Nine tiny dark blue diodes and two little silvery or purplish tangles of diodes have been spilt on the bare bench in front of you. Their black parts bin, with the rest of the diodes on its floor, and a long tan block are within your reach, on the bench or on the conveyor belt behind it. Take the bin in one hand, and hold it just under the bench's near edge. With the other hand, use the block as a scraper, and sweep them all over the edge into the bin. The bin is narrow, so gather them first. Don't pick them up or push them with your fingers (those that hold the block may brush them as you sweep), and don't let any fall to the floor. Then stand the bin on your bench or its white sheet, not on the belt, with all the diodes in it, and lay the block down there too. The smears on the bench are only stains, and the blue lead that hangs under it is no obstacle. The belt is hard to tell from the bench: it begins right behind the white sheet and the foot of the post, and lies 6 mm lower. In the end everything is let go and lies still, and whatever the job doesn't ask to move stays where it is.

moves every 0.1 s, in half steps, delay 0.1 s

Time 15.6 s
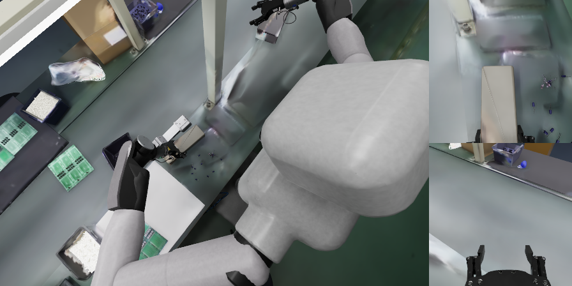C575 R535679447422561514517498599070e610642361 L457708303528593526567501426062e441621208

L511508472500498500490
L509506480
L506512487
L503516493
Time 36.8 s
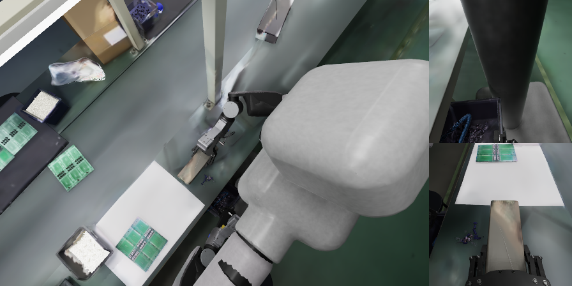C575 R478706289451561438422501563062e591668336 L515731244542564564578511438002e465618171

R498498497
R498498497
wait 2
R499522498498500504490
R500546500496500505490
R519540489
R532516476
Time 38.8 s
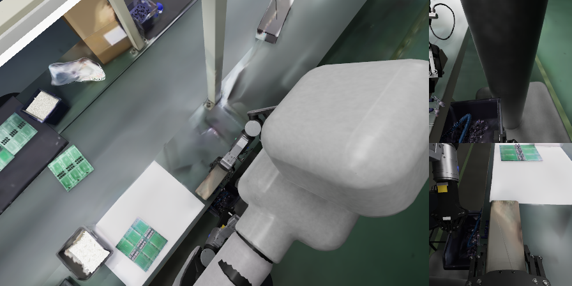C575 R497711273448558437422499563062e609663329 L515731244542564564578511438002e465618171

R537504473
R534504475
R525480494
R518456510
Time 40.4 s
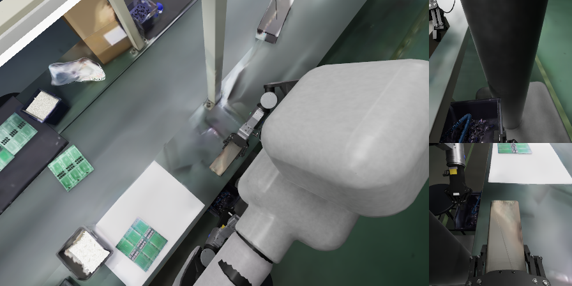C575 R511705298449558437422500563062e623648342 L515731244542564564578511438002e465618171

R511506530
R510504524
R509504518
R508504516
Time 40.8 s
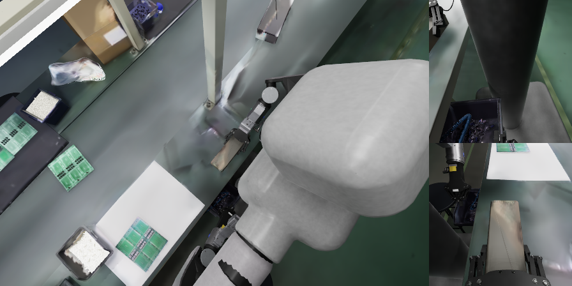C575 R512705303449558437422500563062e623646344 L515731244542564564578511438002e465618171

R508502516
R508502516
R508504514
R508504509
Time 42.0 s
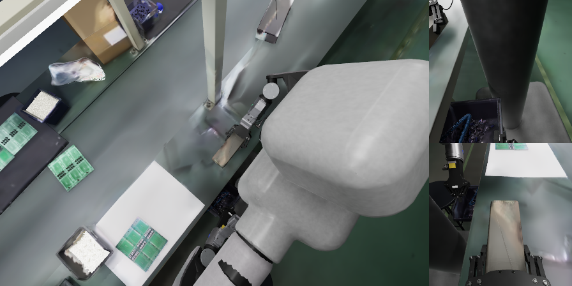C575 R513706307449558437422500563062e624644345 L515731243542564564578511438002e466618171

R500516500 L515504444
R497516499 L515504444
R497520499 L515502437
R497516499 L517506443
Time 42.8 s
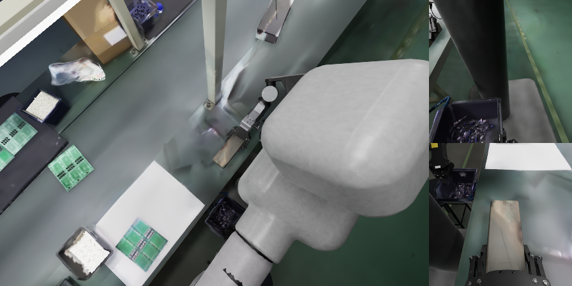C575 R514711307449558437422500563062e623646344 L519726223542564564577511438002e465609169

L487436478
L482432478
L490458487
L489458486
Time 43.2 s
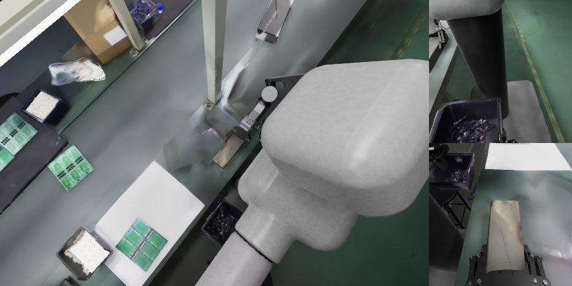C575 R514711307449558437422500563062e623646344 L516714219543564564577511438002e463597170

L485442483
L484432477
L490458487
L476464496500498500499e486464523
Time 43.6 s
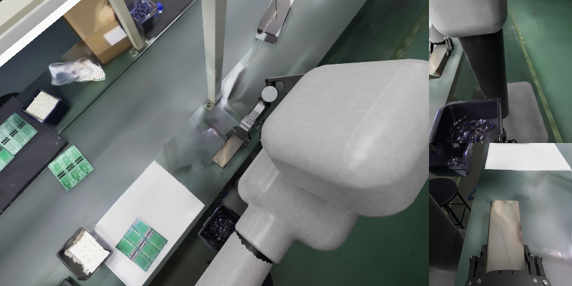C575 R514711307449558437422500563062e623646344 L514703215543564564577511438002e462586173

L462452502500496500499e485450530
L461452498498496501499
L453474515500492500499
L440494532500490500499
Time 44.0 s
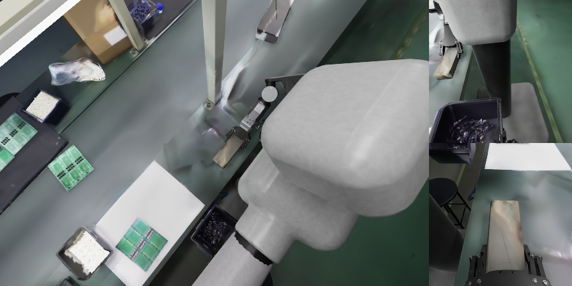C575 R513711307449558437422500563062e623646344 L507695216541564565580510440002e460577177

L435502539501492502499
L434502538502492503499
L434500538502492503499
L436502537501492502499
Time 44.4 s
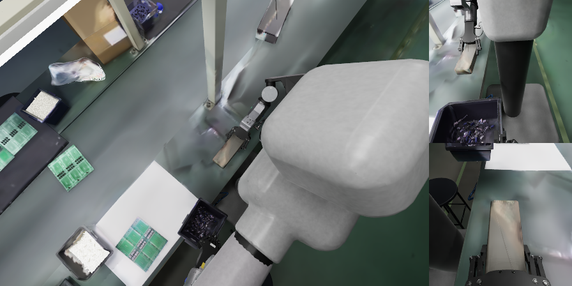C575 R513711307449558437422500563062e623646344 L494695223536564568584510447002e460575178

L436502537501490502499
L436502537499490503499
L439500535499492503499
L463500520
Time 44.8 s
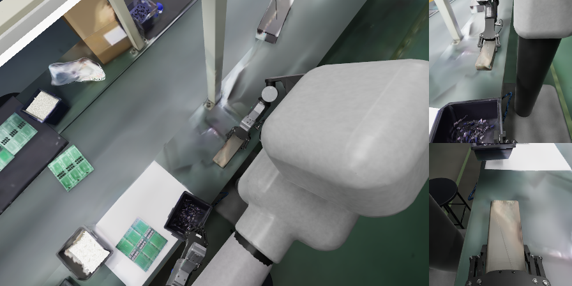C575 R513711307449558437422500563062e623646344 L482695231530564571588510453002e460575179

L470504516501496502499
L465508519
L463506520500496500499
L470504516500496500499
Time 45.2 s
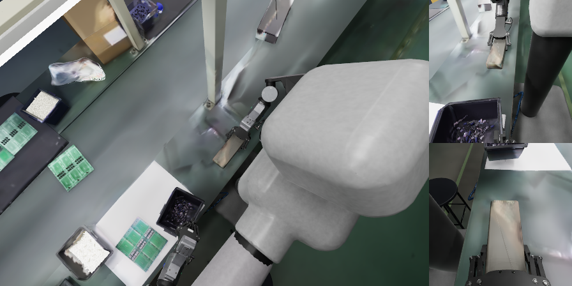C575 R513711307449558437422500563062e623646344 L475696235528564572589510456002e459576179

L477504512501496502499
L482504509
L490508506
L493510504
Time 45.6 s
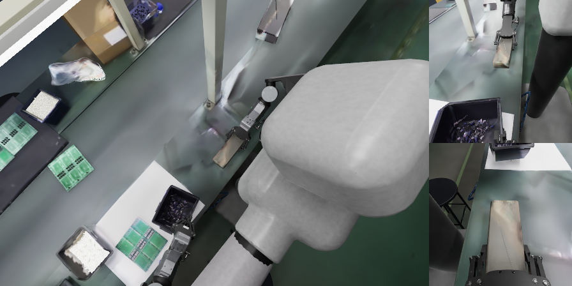C575 R513711307449558437422500563062e623646344 L471697237526564572590511458002e459577178

L497512502
L496512500
L496510500
L496510500e509510488
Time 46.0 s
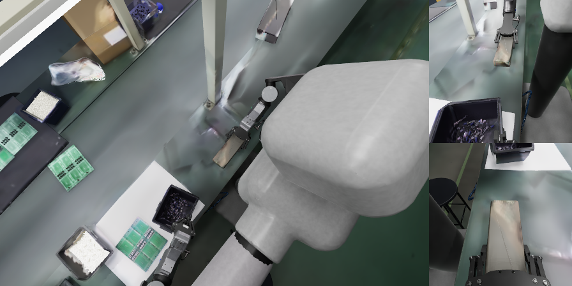C575 R513711307449558437422500563062e623646344 L471699237526564573590511458002e459579177

L497508502e507508489
L495502503
L495502499
L495502499
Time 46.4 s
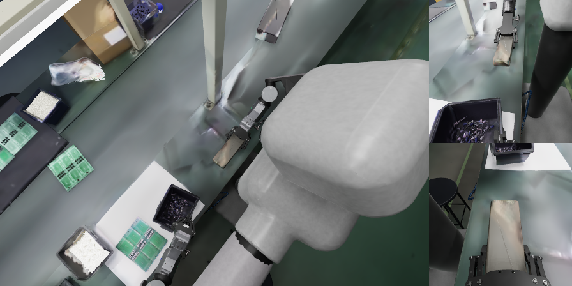C575 R513711307449558437422500563062e623646344 L471700237527563573590511458002e460581176

L495502499
L495502499
L495502499
L496502498
L497502499
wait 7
R501500502500500500514 L497502499498498501527
R501500502500500500509 L497502499498498501527
R500500500500500500507 L503496501502500499519
L505496501
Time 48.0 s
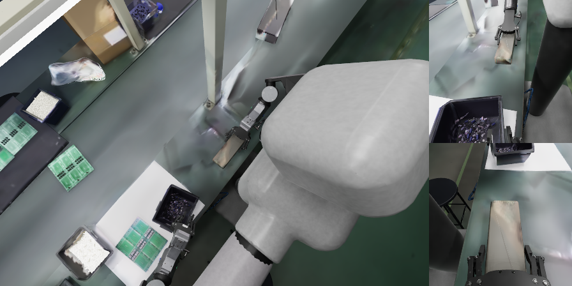C575 R513711307449558437422500563068e623646344 L470700237525564572590511459026e460581176

hold
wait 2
R507480508 L498474492
R511458514 L494448483
R521450523 L486432473
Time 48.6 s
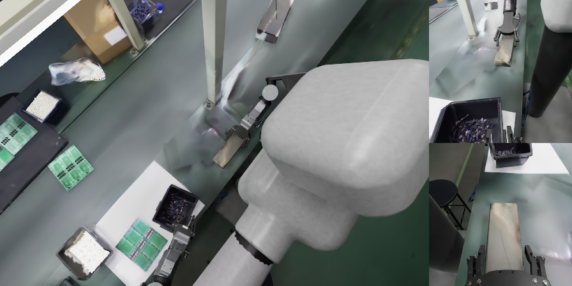C575 R514708308448557436422500563069e624644345 L470697236526563573590511459027e460577177

R524446525 L485426467
R522462521 L489456478
R518478515 L496488493
R515486510 Le517500482
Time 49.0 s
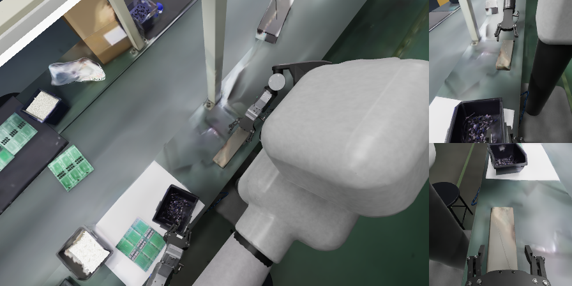C575 R517698312448558437422499563069e628637348 L468686231526564573590511458027e462566182

R511488507 Le520502479
R509490504 L498498504
R508492502
R507494503
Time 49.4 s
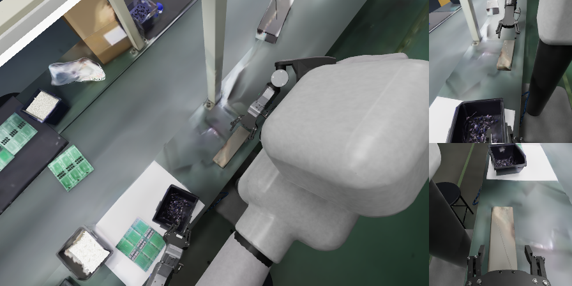C575 R518695314449558437422499563069e629634349 L467686231525564573590511459027e464566180

R507494503
R507492503 Le519504481
R507494503 Le520504479
R505498501 L496498505
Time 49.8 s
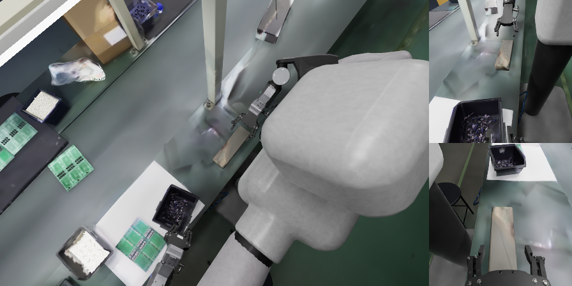C575 R519694315449558437422500563069e630632350 L468686231526564573590511458027e465567179

hold
hold
hold
hold
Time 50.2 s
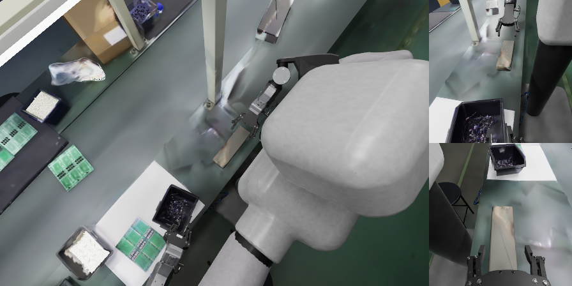C575 R519694315449558437422500563069e630632350 L468685231525564573590511459027e466567178

hold
hold
hold
hold
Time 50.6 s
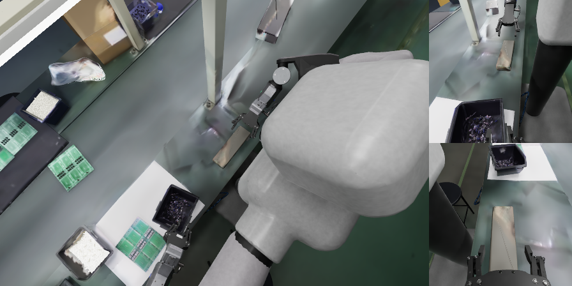C575 R520694315449558437422500563069e630632350 L468686231525564573590511459027e466567178

hold
hold
hold
hold
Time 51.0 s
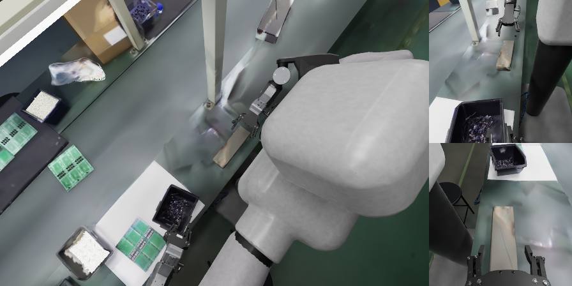C575 R520694315449558437422500563069e630632350 L468686231526564573590511459027e466567178

hold
hold
hold
hold
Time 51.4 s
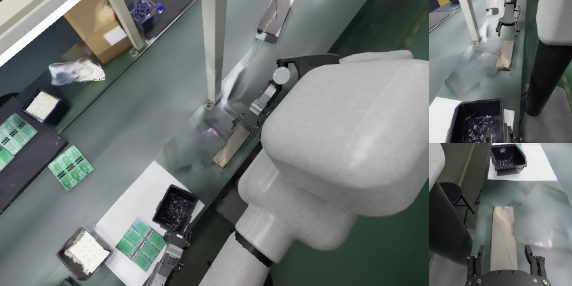C575 R520694315449558437422500563069e630632350 L468686231526564573590511459027e466567178

hold
hold
hold
hold
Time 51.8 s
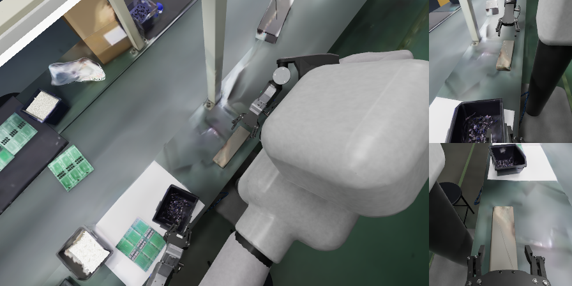C575 R520694315449558437422500563069e630632350 L468686231526564573590511459027e466567178

done
